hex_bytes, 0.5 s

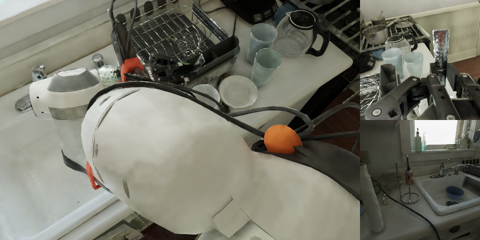R 26 519 398, 90 22 38, 36 13 -92, 16. Camera 816, 0 89 46, 100 0 0

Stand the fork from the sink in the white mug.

8E87C6A629319126FEFFF
